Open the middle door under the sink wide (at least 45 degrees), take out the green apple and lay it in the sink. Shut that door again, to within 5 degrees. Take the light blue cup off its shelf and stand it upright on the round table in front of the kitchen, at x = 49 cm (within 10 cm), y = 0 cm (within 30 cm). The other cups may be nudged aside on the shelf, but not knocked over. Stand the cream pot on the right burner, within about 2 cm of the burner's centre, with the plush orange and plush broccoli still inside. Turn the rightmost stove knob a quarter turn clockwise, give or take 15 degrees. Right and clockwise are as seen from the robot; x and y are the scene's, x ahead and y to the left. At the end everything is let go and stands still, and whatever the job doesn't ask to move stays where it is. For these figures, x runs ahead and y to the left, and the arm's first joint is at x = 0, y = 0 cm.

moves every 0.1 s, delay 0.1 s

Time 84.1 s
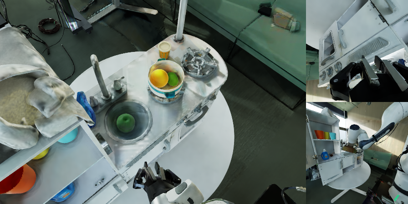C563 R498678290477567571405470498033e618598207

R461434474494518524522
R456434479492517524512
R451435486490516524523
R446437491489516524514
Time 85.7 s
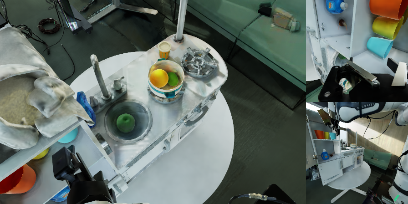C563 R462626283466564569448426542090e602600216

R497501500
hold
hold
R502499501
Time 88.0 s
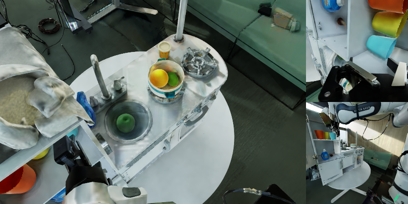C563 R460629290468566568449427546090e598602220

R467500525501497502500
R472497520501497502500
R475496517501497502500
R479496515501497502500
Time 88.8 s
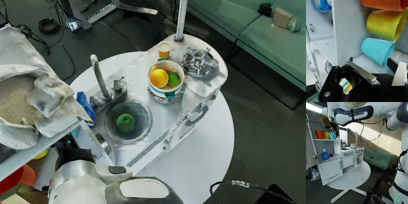C563 R454630297467566567449428546090e592605225

R487498507502498501460
R487498507502498501460
R488499505501498501460
R490499503501498501460
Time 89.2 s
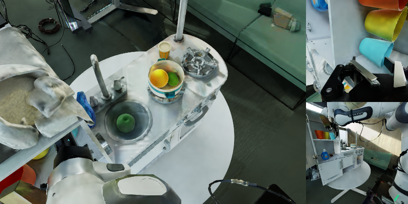C563 R453629298466565568448427545072e591606226

R494499501500499501460
R497499499500499501460
R500499498500500501460
R502499499500500500464
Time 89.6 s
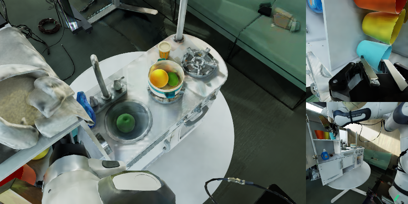C563 R450629299465565567449426544032e589607227

R503500500500500500474
R503500500500500500483
R503500500500500500494
R503500500
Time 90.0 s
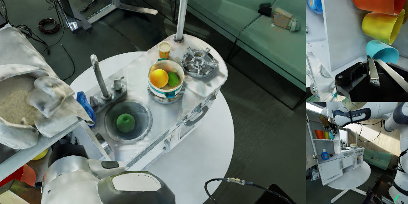C563 R450629299465565567449426544004e589607227

R503500500
R503500500
R503500499
R503500499
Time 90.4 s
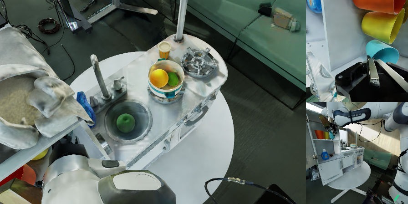C563 R450629299464565567449426544004e589607227

R503501498
R503501499
R508494491
R512487484
R511487485
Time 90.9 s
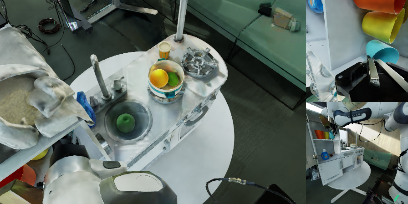C563 R450628298464564568449426543004e590606227

R509492489
R507498495
R505503498
R503504500498502498496
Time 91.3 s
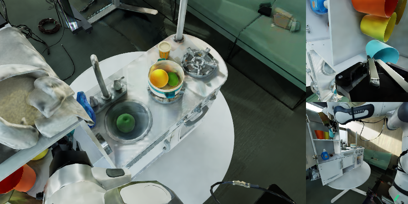C563 R452625295463563568449425542004e592605224

R503504500
R503502500
hold
hold
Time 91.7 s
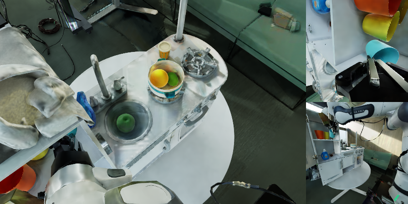C563 R453626295465565568449426544004e592604224

R499498500
R498498499
R497498499
R497499499
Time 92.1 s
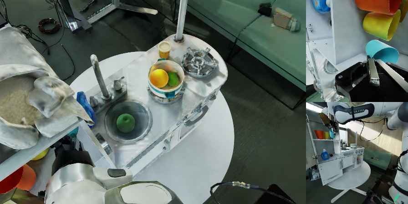C563 R454626295465565568449427544004e592605224

R497500500
R497501501
R497502502
R498502502
R498501501
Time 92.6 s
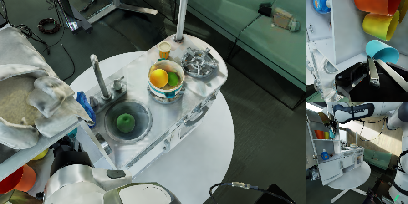C563 R453625294465565568449427544004e592605224

hold
hold
hold
hold
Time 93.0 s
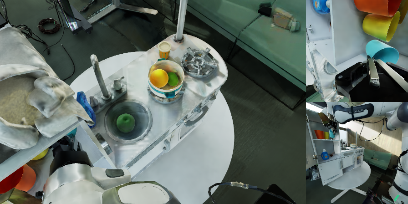C563 R453626295465565567448427544004e592605224

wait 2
R509500489
R517500478
R526500467
R535500461
R542500458
R546502459
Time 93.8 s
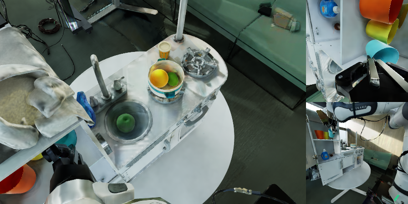C563 R455625287464566566447427544004e596603221

R548504460500503499496
R548505461499504498496
R547506462498504498496
R546507462498505498496
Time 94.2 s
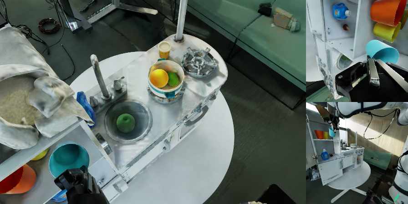C563 R464624275465567566446429544004e605599213

R546514466498505497496
R545522469497505496496
R539534480496504495496
R534543490495504495496
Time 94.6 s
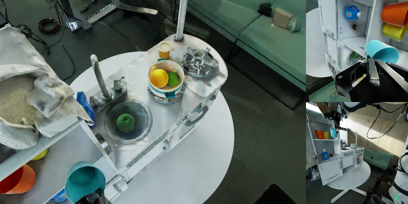C563 R473626264469571564444433548004e612598207

R528549500495504495496
R524551507495504495496
R520550510495503495496
R518549510495502496496
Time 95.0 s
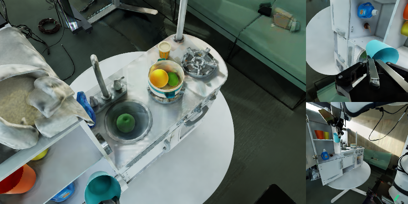C563 R480641263477577559440441554004e615598205

R515548509495501496496
R513549509495501496496
R512549510495500497496
R511550510495500497496
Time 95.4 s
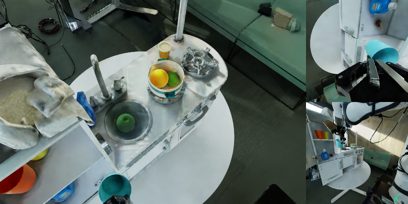C563 R484653265483581556438447558004e615598206

R511550511495500497496
R512550510495500497496
R513549509495500498496
R514549509495500498496
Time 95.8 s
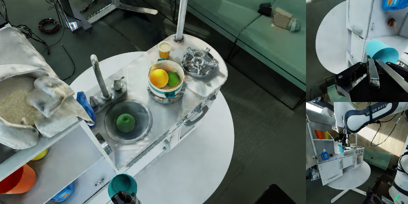C563 R487666267487585551436454561004e613598208

R515548509496500498496
R516548508496501498496
R516548508496501499496
R517549507496501499496
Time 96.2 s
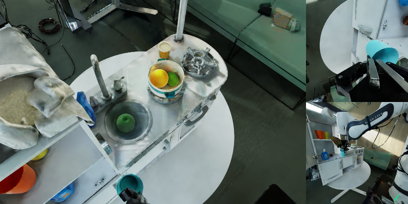C563 R491680269492588547434460564004e611598210

R517549507496501499496
R518549507496501500496
R518548506497501500496
R519548506497501500496
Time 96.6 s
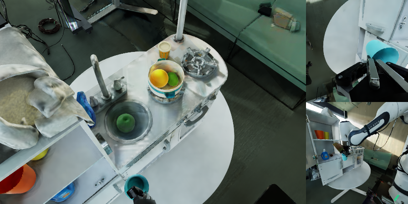C563 R495693271495590543433465566004e609598212

R520547506497501500496
R519547507497501500496
R519547508498502500496
R519547508498502500496
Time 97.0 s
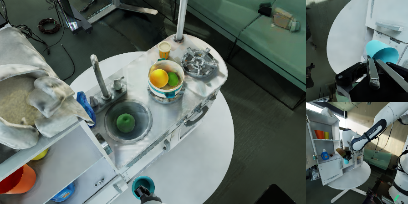C563 R500707272497592539433470567004e607599215

R519548508499502500496
R519548507498502500496
R519548507
R519548506498502500496
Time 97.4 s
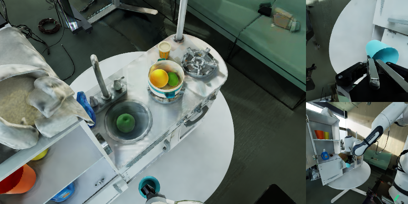C563 R505720274501593536432474569004e603600219

R519547506498502500496
R518547505497502500496
R518547505497502501496
R518548505497502501496
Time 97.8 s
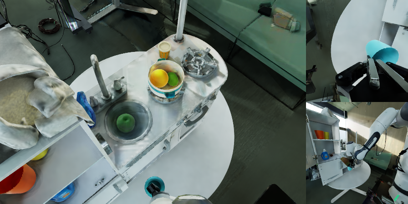C563 R510733276504594533432478570004e599602224

R518548504498502500496
R518548503497502500496
R517548502497502501496
R516548502497502501496
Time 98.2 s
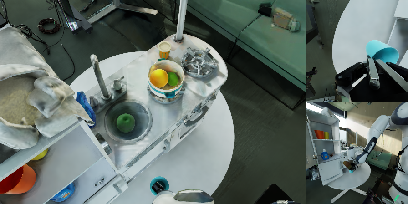C563 R515747278507595530432482571004e593606231

R514548501497502501496
R511549499497502502496
R505549497498502503496
R501549497499502503496
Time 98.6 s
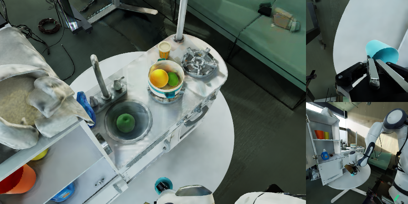C563 R520762279509596528432485572004e586612238

R497545495499501503496
R495542494499501503496e468524506
R495531494499501503496e474518499
R495522494500501503496
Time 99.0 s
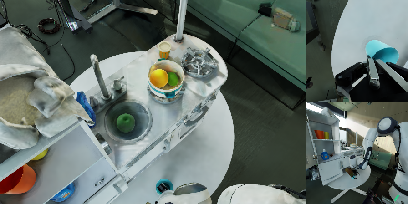C563 R520773280509596528432486572004e580617242

R496512493500502503496
R497506494499502504496
R499505493498502504496
R500505493498501504496e496501496
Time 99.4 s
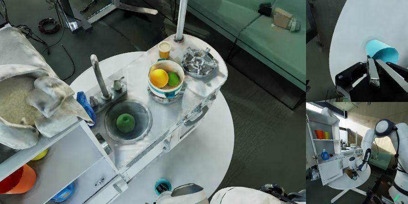C563 R519777280509595529432485572004e575620241

R501505493498501503496e496501495
R501505492498501503496
R503504490498502502524
R504504491498502501524
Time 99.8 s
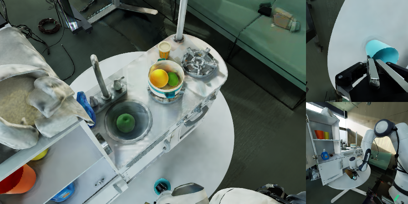C563 R518777280507595529432483572005e574620240

R504504492498501501523
R502501496499501500513
R500497501
R499495503
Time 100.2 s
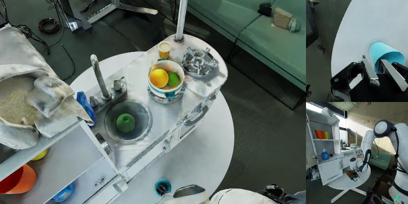C563 R520779277507596527433485573028e574621240

R499494503
R499494503
R499494503
R499495502
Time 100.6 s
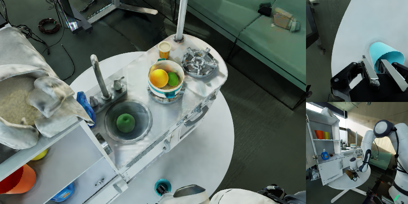C563 R519779278507596526434484573028e574621240

R500496502
R501498501
R502486500
R503473500
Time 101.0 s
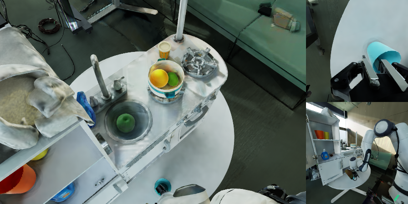C563 R519778278506596527434484573028e575620240

R503460499
R505452498
R507463497
R509477497
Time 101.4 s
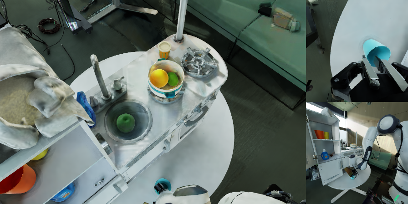C563 R517768279506596528434483573028e579615237

R510491497
R509499497
R507502497
R504501499
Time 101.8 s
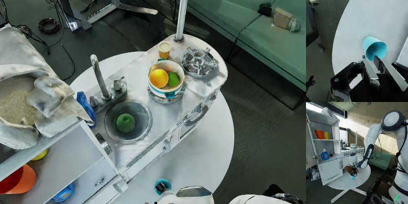C563 R519764278506596528434483573028e583612235

hold
hold
hold
hold
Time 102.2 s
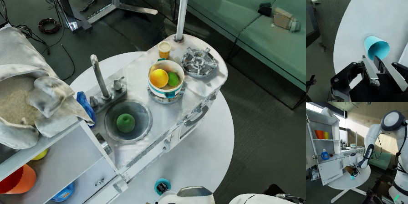C563 R520764278507596527433485573028e584612236

hold
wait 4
R501479510501498499500
R504458520501496497500
R505438529502494496500
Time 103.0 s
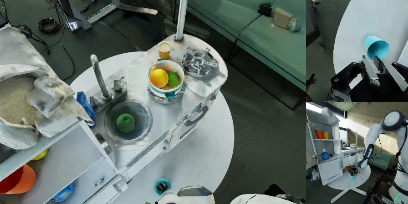C563 R520762279508596527433485572028e586611235

R506426534503493496500
R507423534503493496500
R508425532503493496500
R507428531502493495500
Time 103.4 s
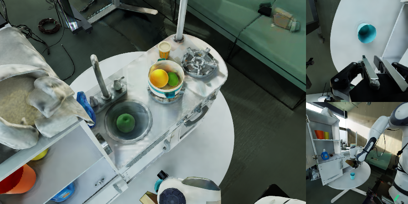C563 R522742289511595529428487568028e596604229

R507429531502493495500
R505430532502493495500
R505431533502493495500
R504431535502493495500
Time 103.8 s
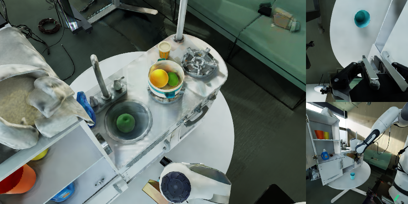C563 R525720298513594532422490562028e605600223

R504431536502494495500
R504431537502494495500
R504432538502494495500
R502433540501493496500
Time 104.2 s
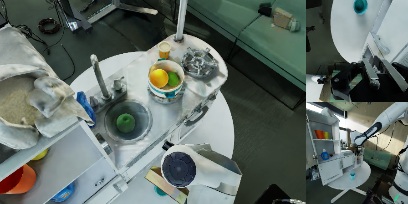C563 R527698307516592535418493556028e611599219

R501434543501493496500
R499437549501492496500
R496440553501491496500
R492446560501489496500
